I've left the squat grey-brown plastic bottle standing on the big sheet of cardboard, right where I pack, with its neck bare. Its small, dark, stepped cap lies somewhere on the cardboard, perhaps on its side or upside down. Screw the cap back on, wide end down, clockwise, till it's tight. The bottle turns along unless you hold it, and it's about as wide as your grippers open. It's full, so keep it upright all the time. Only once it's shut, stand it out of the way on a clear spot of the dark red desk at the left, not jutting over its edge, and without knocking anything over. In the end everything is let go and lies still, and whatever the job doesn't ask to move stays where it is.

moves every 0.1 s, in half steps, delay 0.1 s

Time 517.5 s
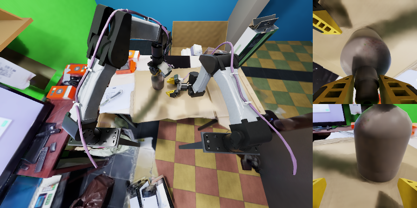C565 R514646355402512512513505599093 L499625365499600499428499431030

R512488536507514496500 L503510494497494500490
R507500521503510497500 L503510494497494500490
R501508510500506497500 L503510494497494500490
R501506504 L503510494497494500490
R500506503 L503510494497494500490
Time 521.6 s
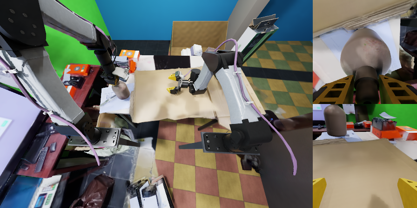C565 R516644361403514519519501598093 L435620345499600490476490403030

L419432503518472499490
L433430506518476499490
L432432508518478499490
L428432506518478502490
L417434503518474502490
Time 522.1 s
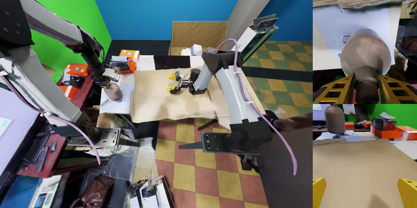C565 R516644361403514519519501598093 L422620342501600491491491401030

L431432506518478502490
L428434506518480502490
L424434505517480503490
L414436500517476503490
L425434503517480503490
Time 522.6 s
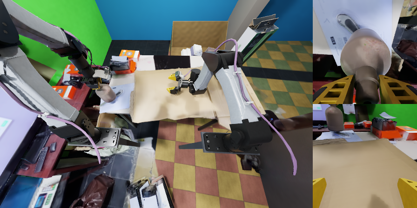C565 R516644361403514519519501598093 L409620339502600492506492401030

L425436503515480504490
L424438505515480504490
L409440502515476504490
L422440509515480504490
L418440513514480506490
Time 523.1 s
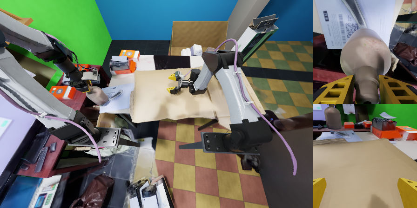C565 R516644361403514519519501598093 L395620334503600493521492403030

L415444513514478506490
L402450506511474506490
L419452500510478504490
L419452497507478504490
L417450497507480504490
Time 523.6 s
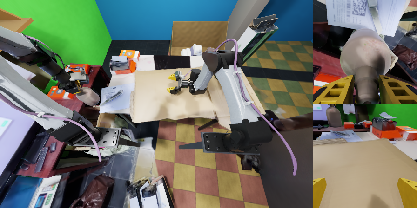C565 R516644361403514519519501598093 L381620332503600496535495406030

L402450497507476504490
L419446495507480504490
L421446488506478503490
L422446486504478501490
L408448486504474501490
